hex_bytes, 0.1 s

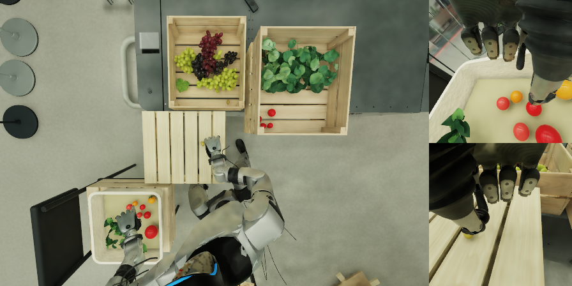R -32 823 -94, -38 91 -17, -16 12 98, 18, tips -22 76 139, -22 111 143, -20 81 88, -31 82 80, -48 89 77. L -359 717 -401, -7 97 -21, -50 15 85, 45, tips 4 64 143, 3 125 144, 11 84 89, 24 88 82, 39 94 78. Camera 987, 0 99 -10, 100 0 0

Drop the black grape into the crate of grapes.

7E980D7FD800800800FFF8008008008008008008008008008008008008008008008008008008008008006D7800800800800800800800800800800800800800800800
